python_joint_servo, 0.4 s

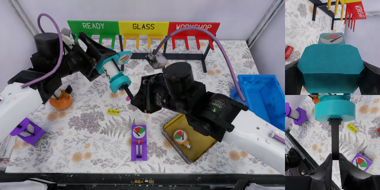R joints 45 81 67 -15 -8 29, 265 28 244, 50 72 -47, 55 -69 -47, 12. L joints -12 85 65 -5 24 -62, 414 129 253, 74 -55 -38, 11 -46 88, 82. Camera 14 7 708, 50 0 -87, 1 -100 1
right.servo_j([0.790, 1.411, 1.172, -0.266, -0.138, 0.499])
right.gripper.move(0.012)
left.servo_j([-0.206, 1.489, 1.137, -0.081, 0.414, -1.082])
left.gripper.move(0.082)

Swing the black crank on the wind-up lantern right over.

right.servo_j([0.783, 1.412, 1.171, -0.291, -0.150, 0.486])
right.gripper.move(0.036)
left.servo_j([-0.216, 1.504, 1.139, -0.077, 0.401, -1.056])
left.gripper.move(0.041)
